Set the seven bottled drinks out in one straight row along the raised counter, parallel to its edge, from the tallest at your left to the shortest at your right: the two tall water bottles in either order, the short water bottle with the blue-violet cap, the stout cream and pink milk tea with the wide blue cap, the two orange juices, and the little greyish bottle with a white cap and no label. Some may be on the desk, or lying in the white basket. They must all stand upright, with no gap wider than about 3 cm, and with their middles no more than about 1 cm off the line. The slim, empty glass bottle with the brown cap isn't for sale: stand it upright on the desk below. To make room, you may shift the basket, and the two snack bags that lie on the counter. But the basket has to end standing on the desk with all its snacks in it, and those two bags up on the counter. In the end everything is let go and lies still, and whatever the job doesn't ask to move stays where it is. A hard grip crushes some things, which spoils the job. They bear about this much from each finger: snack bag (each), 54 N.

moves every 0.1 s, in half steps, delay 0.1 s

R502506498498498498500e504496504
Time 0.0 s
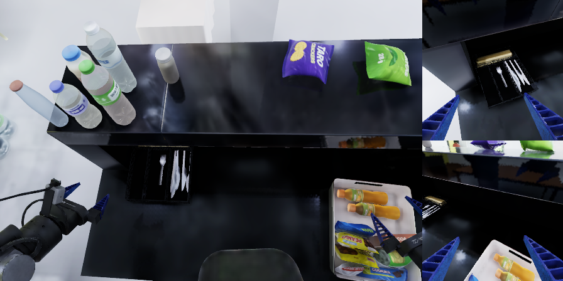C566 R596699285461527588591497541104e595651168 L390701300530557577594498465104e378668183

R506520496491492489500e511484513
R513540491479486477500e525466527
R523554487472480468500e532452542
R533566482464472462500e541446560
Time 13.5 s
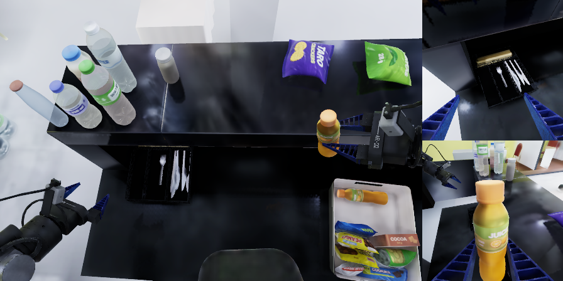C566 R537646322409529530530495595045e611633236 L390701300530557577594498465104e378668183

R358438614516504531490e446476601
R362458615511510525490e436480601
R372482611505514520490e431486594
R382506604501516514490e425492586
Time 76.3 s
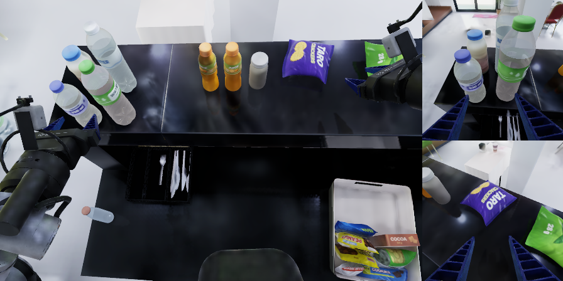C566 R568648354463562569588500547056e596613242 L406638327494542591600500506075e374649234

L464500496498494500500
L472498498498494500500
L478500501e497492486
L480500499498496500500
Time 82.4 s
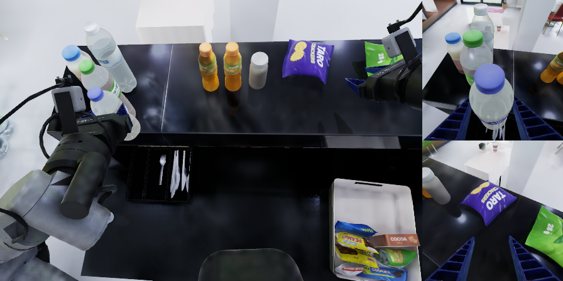C566 R568648354463562569588500547056e596613242 L431632332489546588599498513061e388634253

L535510524
L528510532498494502490
L529510550500488500490e544478530
L541518558498488500490e552474531
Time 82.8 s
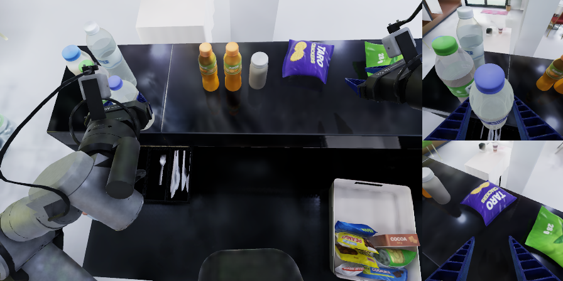C566 R568648354463562569588500547056e596613242 L439635340485546588598498518061e396632261

L520506537500490502490
L510508541500490500490
L503510558500484500490
L508518569498482500490e554490529
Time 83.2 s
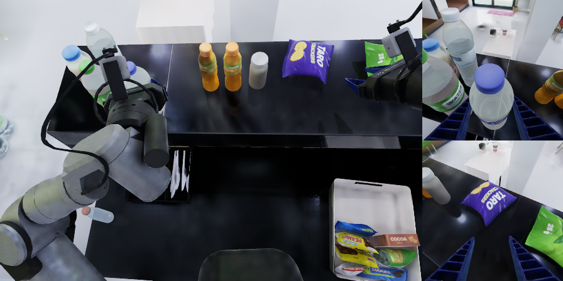C566 R568648354463562569588500547056e596613242 L442636350477545586596499527061e405629266

L504510540500490500490e533486512
L490506540500488502490
L483510557500484502490
L485516563500484502490
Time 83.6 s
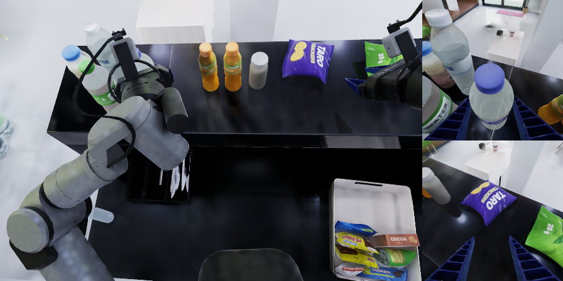C566 R568648354463562569588500547056e596613242 L441638361469545584594499535061e413629270

L488510539500488500490
L488514529500490500490
L486514531500492502490
L486518529498492502490
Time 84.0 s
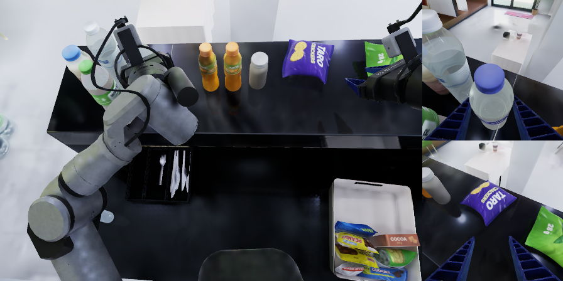C566 R568648354463562569588500547056e596613242 L439640369463545581591499542061e419630274

L489516523500492500490
L493510512
L496514504
L498516504
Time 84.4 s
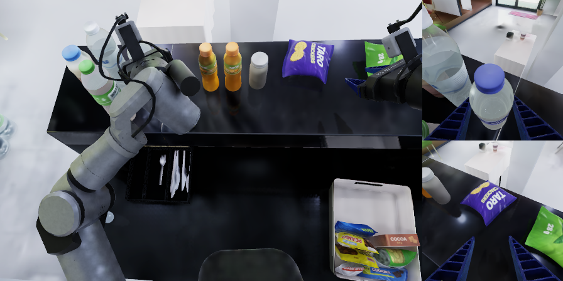C566 R568648354463562569588500547056e596613242 L438643372461545580590499545061e421631275

L498518504
L496512502
L496512502498498502490
L496510502
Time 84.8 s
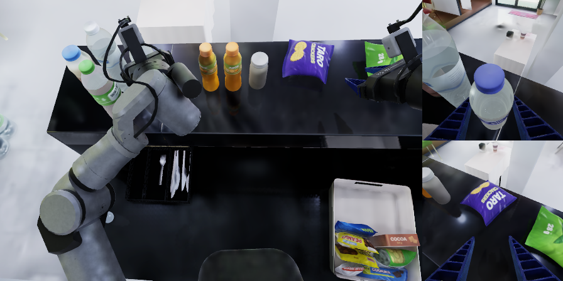C566 R568648354463562569588500547056e596613242 L437645373460545580589499545061e421632276

L498512502
L498512502
L500508502
L500504500
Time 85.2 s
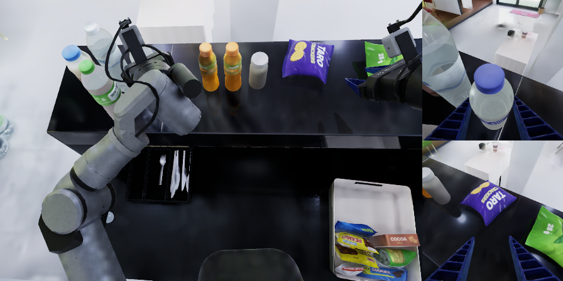C566 R568648354463562569588500547056e596613242 L437647373460545580589499545061e421633276

hold
hold
hold
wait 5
L500500500500498500514
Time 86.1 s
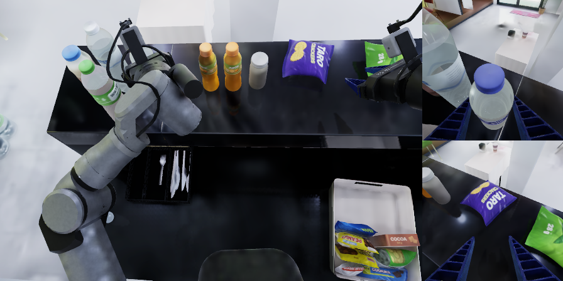C566 R568648354463562569588500547056e596613242 L437647373460545580589500545061e421633276

L500500500500498500514
L500500500500500500509
L498506500
L498504500
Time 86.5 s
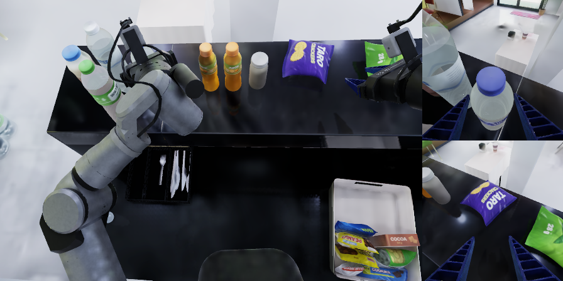C566 R568648354463562569588500547056e596613242 L438647373459545580589500545073e421633276

L496502500
hold
L505492484
L514480471
L522462455502504500500
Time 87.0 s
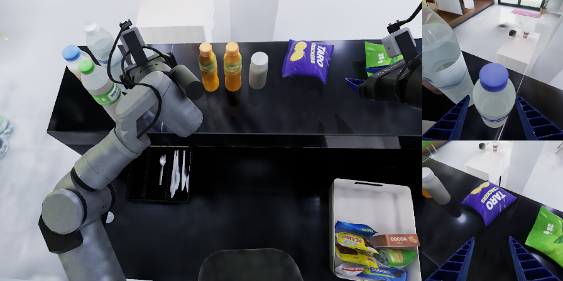C566 R568648354463562569588500547056e596613242 L438646370459545579589500546073e420632275

L525454445502508498500
L522440433500518498500
L516430423498528500500
L502422418500534500500
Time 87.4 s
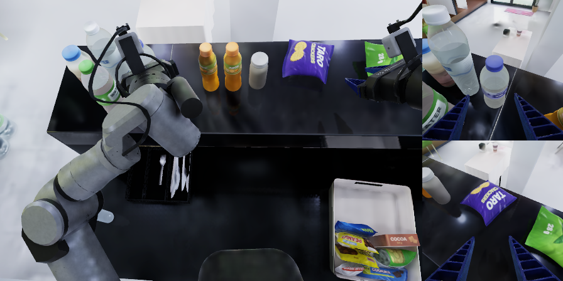C566 R568648354463562569588500547056e596613242 L442635357469547583594500535073e413627269

L497424416500536500500
L476430425502534498505
L462438432502532498505
L447456451502524498506
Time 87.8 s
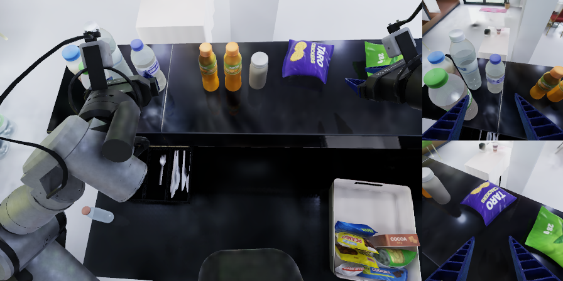C566 R568648354463562569588500547056e596613242 L437621340491548587599500510076e399624258

L444470467502518498500
L445480475500516498500
L441484485502514498500
L432490492502510498500
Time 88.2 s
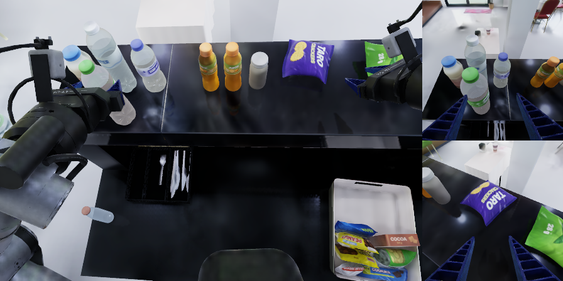C566 R568648354463562569588500547056e596613242 L425616335503547588600499497080e388626247

L426494494502510498500
L456496496502506498500
L454502503500504498505
L445508509502510500505
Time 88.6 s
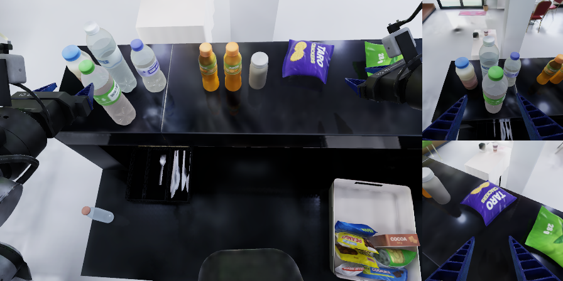C566 R568648354463562569588500547056e596613242 L415616334510547588599499490082e382629239

L425510512502506498500
L458508506
L463516514500502498500
L457526526502506500500
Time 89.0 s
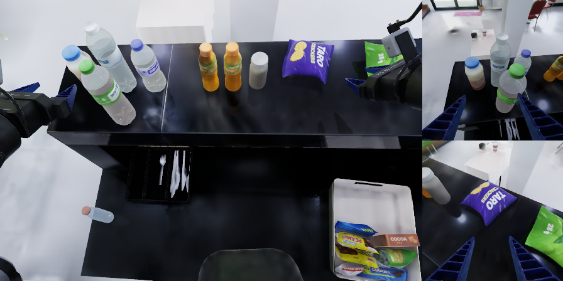C566 R568648354463562569588500547056e596613242 L404618337514545588599499485084e379631234

L444534529500504500500
L456542534500504500500
L464546540500504500500
L468548538
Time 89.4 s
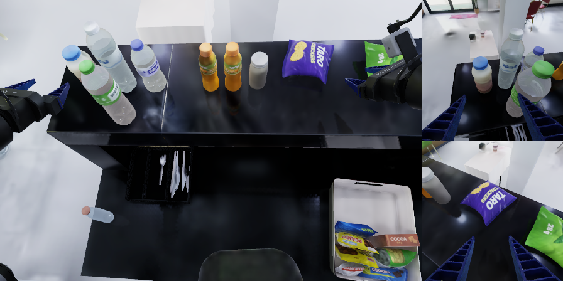C566 R568648354463562569588500547056e596613242 L394626344517545588598500481084e378633233

L482534527
L493530524500502500500
L495528526500504502500
L495530522e501516518
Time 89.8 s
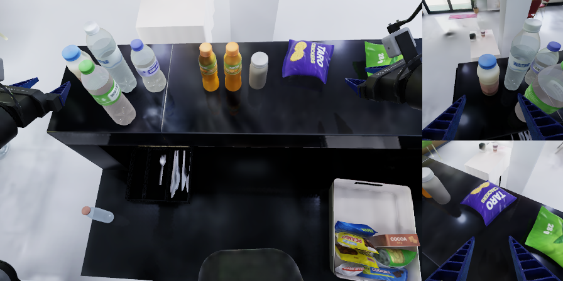C566 R568648354463562569588500547056e596613242 L391633349518545588598500480084e378635235

L497522518
L499516514
L499512514
L499512512500502500500
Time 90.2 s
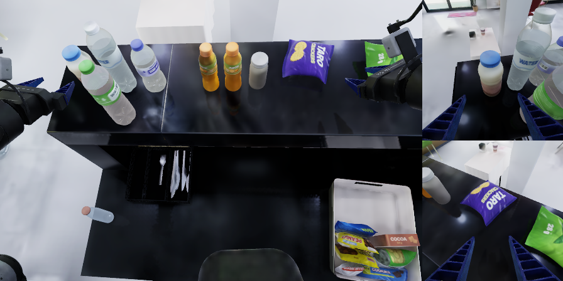C566 R568648354463562569588500547056e596613242 L391636352518545588598500480084e378637237

L500510508
L500510508
L502510508
L502510508500502502500
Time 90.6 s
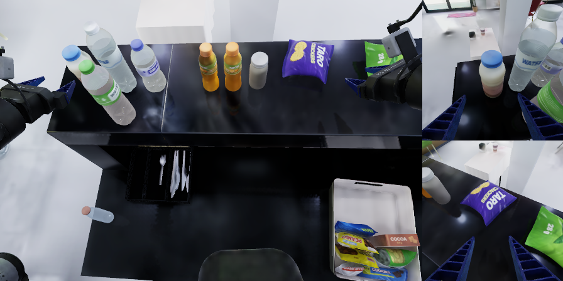C566 R568648354463562569588500547056e596613242 L390638354518545587598500480084e378638238

L502508506
L502506504
L502504502
L502502502
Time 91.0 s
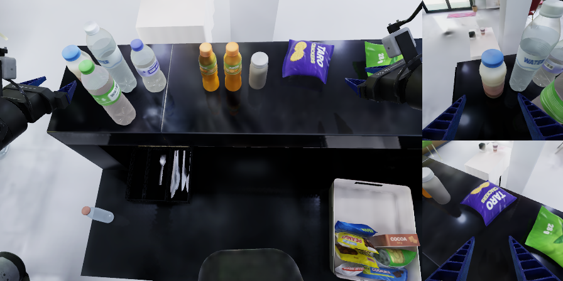C566 R568648354463562569588500547056e596613242 L390639354518545587598501479084e378638238

L502502502
hold
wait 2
L505508514
L508516529500502498500
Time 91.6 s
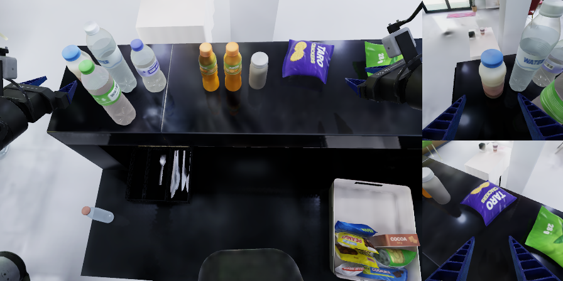C566 R568648354463562569588500547056e596613242 L390640356519545587598501479084e378639240

L514524543
L511526553
L513526553
L511522551
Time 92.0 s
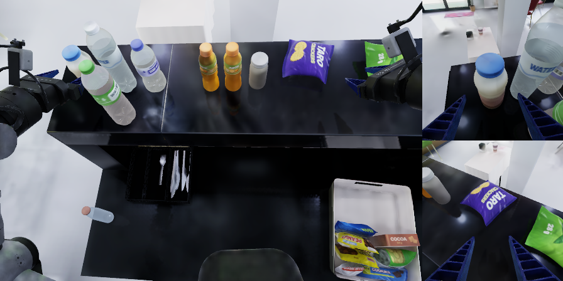C566 R568648354463562569588500547056e596613242 L393646366520545587598500478084e381641248

L508518542
L506516534
L503508522500500500495
L501504514500500500495
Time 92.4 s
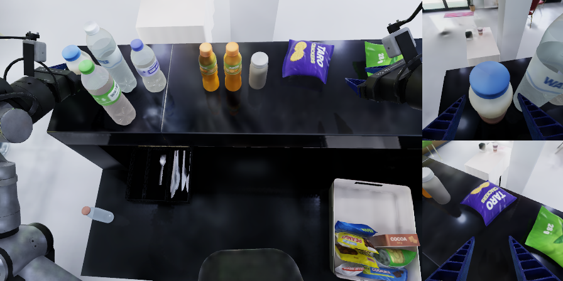C566 R568648354463562569588500547056e596613242 L395649373520545587597499478083e385643254

L500502508500500500467
L500502506500500500469
L500498504500500500483
L500498502500500500485
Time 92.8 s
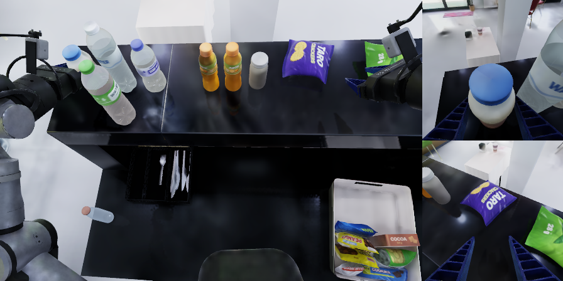C566 R568648354463562569588500547056e596613242 L395650374520545587597499478065e386644256

L500490500500500500486
L500480500500500500486
L500460500
L500442500
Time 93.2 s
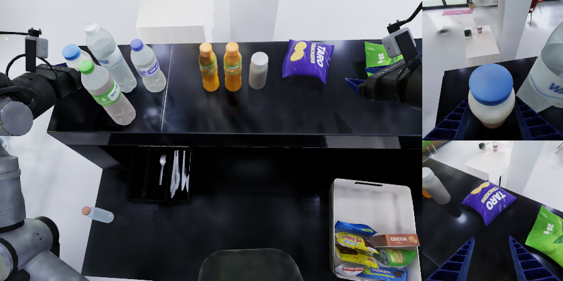C566 R568648354463562569588500547056e596613242 L395648374520547586597499478065e388642257

L502456502
L500480502
L498492500
L500490500
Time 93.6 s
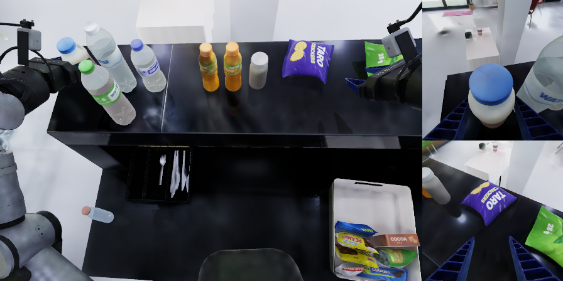C566 R568648354463562569588500547056e596613242 L395644374520546586597499478065e390640259

L500490500
L500490500
L500490500
L500492500
L498494500
L498496500
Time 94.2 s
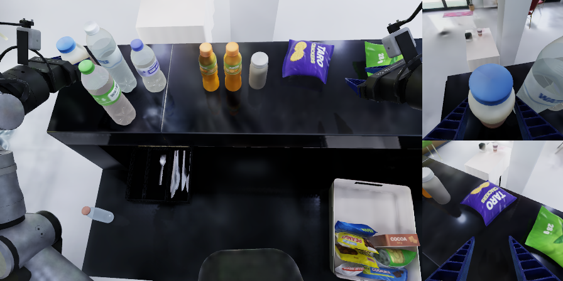C566 R568648354463562569588500547056e596613242 L395643374520546587597499477065e389640259

hold
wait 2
L499494488
L497488476
L497476454496500502490
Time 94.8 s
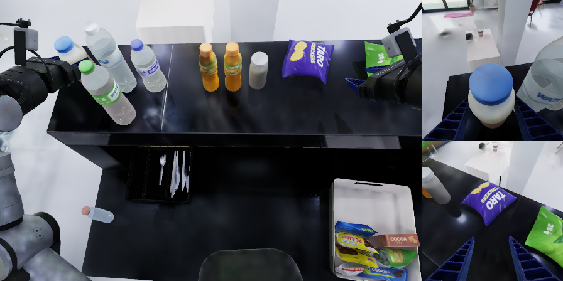C566 R568648354463562569588500547056e596613242 L394641372520545587598499478064e388639256

L497470440
L501460438498500500490
L505466438496500500490
L507468438
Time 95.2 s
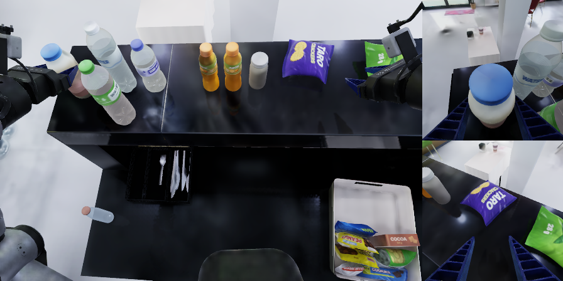C566 R568648354463562569588500547056e596613242 L394634359519548585598499479064e384636249

L504478462
L508482462496500502490
L515480447494500500490
L515468439498500502490
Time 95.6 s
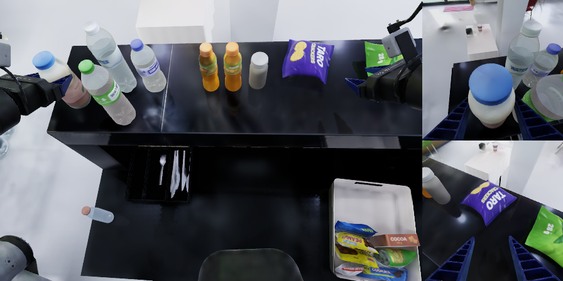C566 R568648354463562569588500547056e596613242 L395628349519550585598498479064e382634243

L512482461
L522486463
L531486450496498500490
L537480442
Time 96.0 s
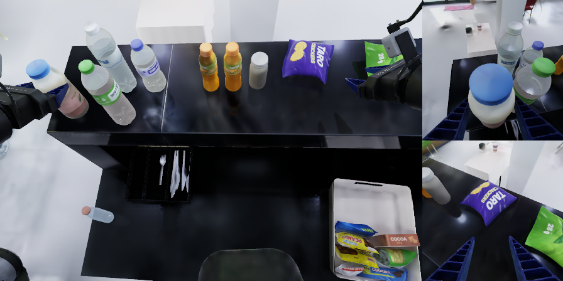C566 R568648354463562569588500547056e596613242 L399624339518551584598498480064e380632237

L524488465
L532494472498500502490
L550496465e502500504
L558490461500502504490
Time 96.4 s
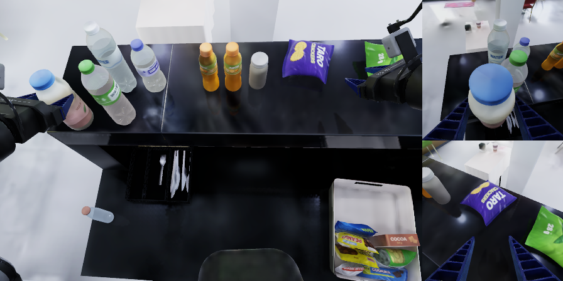C566 R568648354463562569588500547056e596613242 L407621331517552584598498481064e380631235

L563498477
L571504490
L567506492498500504490
L560512505
